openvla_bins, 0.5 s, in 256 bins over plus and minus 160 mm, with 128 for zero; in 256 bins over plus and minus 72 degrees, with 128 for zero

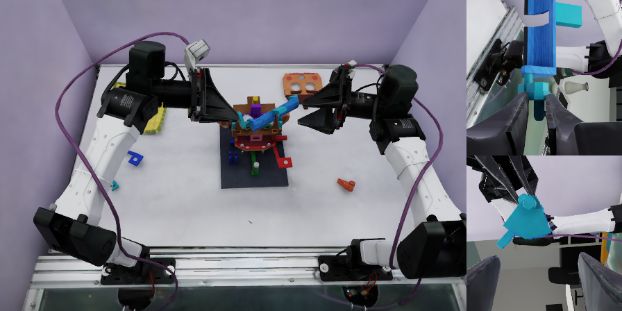R 162 -101 721, -98 -16 13, 3 52 85, 60. L -3 -88 687, 97 2 25, 25 -12 -96, 15. Camera 954, 1 -49 -87

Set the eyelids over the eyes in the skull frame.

128 129 128 128 128 128 190 128 127 128 128 127 128 0
